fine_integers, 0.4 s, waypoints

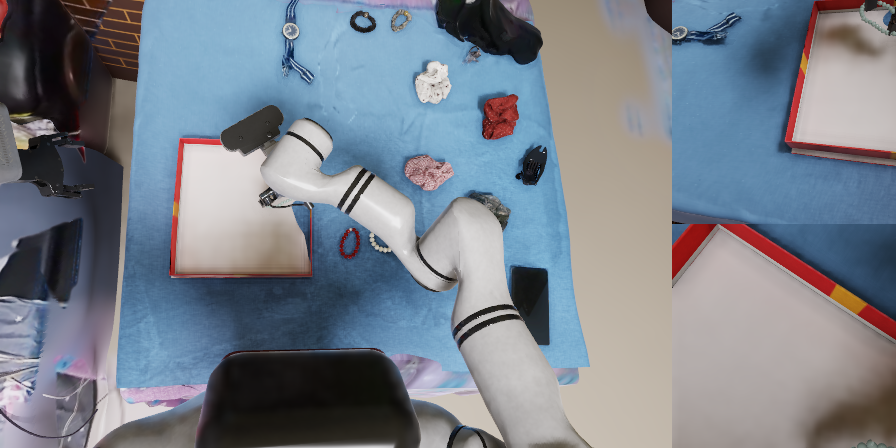R 382 8 58, 14 8 -99, 56 -83 1, 53. L 389 327 172, 31 -41 -86, -95 -19 -25, 63. Camera 149 5 861, 21 -12 -97, -2 -99 12
38182,824,5772,-29616,-9157,-2377,5312,38872,32678,17186,22030,-19273,7976,6341

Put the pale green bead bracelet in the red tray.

39290,2000,3809,-29595,-8928,-2589,6416,38877,32685,17179,22019,-19297,7971,6417
